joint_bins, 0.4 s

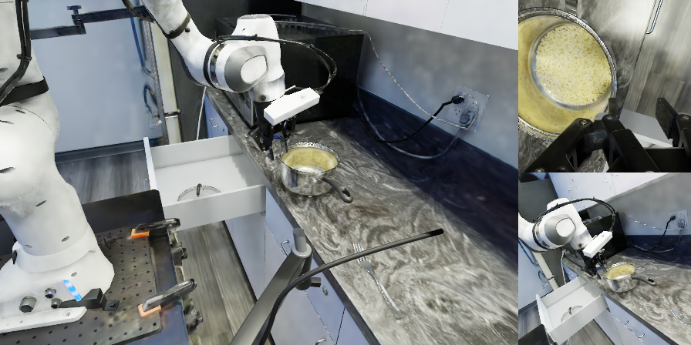R joints -2 5 18 -139 -10 155 -78, 518 144 146, 19 1 -98, -96 -18 -19, 43. Camera 180 -556 582, 32 78 -54, 93 -38 0

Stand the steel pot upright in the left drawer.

124 128 128 130 131 128 117 122
